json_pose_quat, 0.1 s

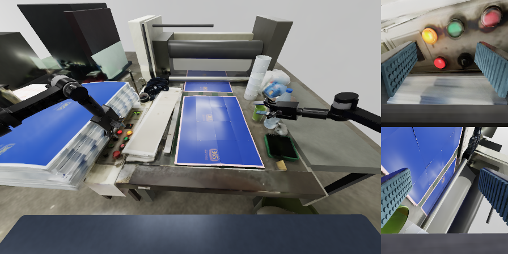R 761 -401 170, 68 63 -37, 1 50 87, 72. L 635 420 99, 36 9 -93, -88 37 -31, 66. Base. Camera 110 1 647, 71 0 -70, 0 -100 -1
{"right": {"position": [0.761, -0.401, 0.170], "rotation": [0.312, 0.189, 0.807, 0.466], "gripper": 0.072}, "left": {"position": [0.635, 0.420, 0.099], "rotation": [0.177, -0.557, 0.809, -0.069], "gripper": 0.066}, "base": [0.000, 0.000, 0.000]}

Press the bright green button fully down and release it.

{"right": {"position": [0.756, -0.398, 0.181], "rotation": [0.314, 0.187, 0.807, 0.464], "gripper": 0.084}, "left": {"position": [0.632, 0.419, 0.110], "rotation": [0.177, -0.556, 0.809, -0.070], "gripper": 0.084}, "base": [0.000, 0.000, -0.001]}
